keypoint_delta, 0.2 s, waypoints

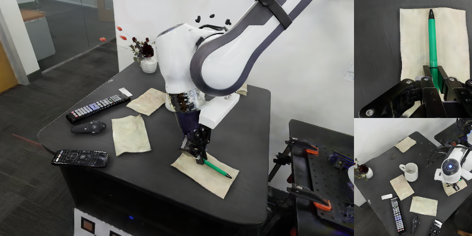R 109 452 382, 33 92 -22, -57 1 -82, 15. Camera 481, 5 63 77, 100 -9 0

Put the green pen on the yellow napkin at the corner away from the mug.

R492504502491501486508500510
